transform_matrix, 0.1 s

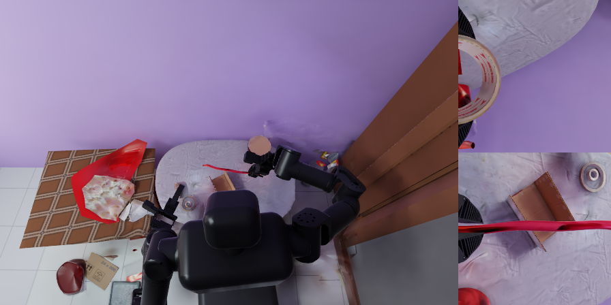R 403 -135 205, 12 41 -90, 97 -24 2, 10. L 378 239 161, 88 -38 -28, 12 -39 91, 85. Camera -100 12 1440, 46 -3 -89, -10 -99 -2
right matrix: 0.204 0.972 0.120 0.403 0.882 -0.235 0.409 -0.135 0.426 0.023 -0.905 0.205; gripper: 0.010
left matrix: 0.459 0.115 0.881 0.378 0.836 -0.392 -0.384 0.239 0.301 0.913 -0.276 0.161; gripper: 0.085

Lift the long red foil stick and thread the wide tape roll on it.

right matrix: 0.063 0.997 0.053 0.414 0.920 -0.078 0.383 -0.120 0.386 0.025 -0.922 0.208; gripper: 0.000
left matrix: 0.439 0.107 0.892 0.368 0.870 -0.298 -0.392 0.229 0.224 0.949 -0.224 0.168; gripper: 0.043
